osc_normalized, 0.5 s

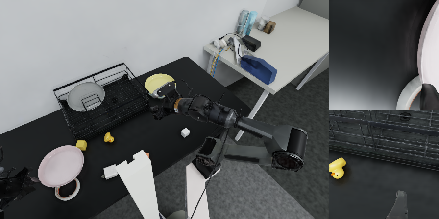R 241 -228 239, 78 21 -60, 21 -98 -7, 56. L 300 292 96, 21 -34 -92, 34 -85 40, 25. Camera -146 18 802, 50 -36 -79, -59 -81 0

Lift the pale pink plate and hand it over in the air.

[0.016, 0.021, 0.009, -0.009, 0.020, 0.020, -0.12, 0.030, 0.005, -0.028, -0.031, 0.045, 0.002, 0.52]
